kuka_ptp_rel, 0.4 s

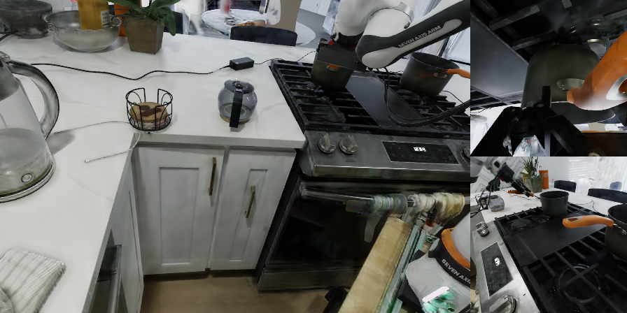R joints -13 0 -14 -124 -57 146 86, 552 -351 159, 23 -65 -72, 94 35 -1, 59. Camera 209 635 461, 45 -64 -62, -74 -66 14

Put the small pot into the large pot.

PTP_REL {A1 -0.06, A2 0.06, A3 0.02, A4 -0.08, A5 -0.02, A6 0.11, A7 0.09}
GRIP(59.0)
